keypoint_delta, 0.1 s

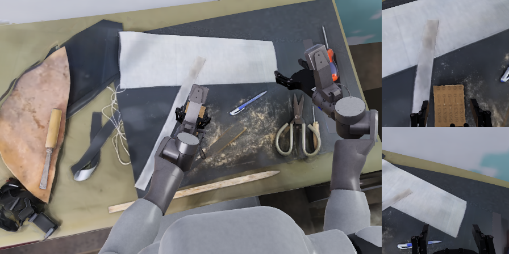R 275 1090 418, -38 60 70, 88 2 47, 70. L 9 1251 333, 15 79 60, 95 5 -30, 69. Camera 1301, 0 97 22, 100 0 0

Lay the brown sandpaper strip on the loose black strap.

L504522518504501497496501499
